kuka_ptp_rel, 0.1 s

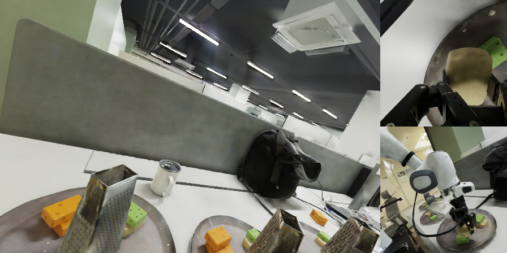R joints -54 27 8 -127 -3 154 -47, 379 -391 81, 2 2 -100, -3 100 2, 50. Camera 312 513 346, 88 -45 -16, -37 -86 36

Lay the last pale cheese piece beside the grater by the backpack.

PTP_REL {A1 1.35, A2 -1.22, A3 -0.85, A4 -1.59, A5 -0.08, A6 -0.39, A7 3.28}
GRIP(10.1)
